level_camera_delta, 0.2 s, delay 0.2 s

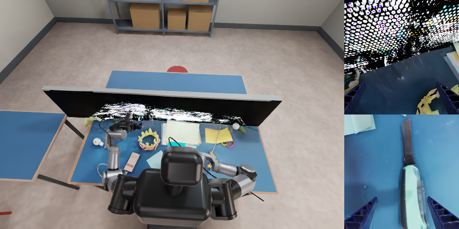R 111 1213 317, -32 93 16, 47 1 88, 74. L -285 1075 643, 24 60 76, 95 1 -31, 103. Camera 1275, 1 83 55, 100 -1 0

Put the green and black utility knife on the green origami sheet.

R512506513502493501499
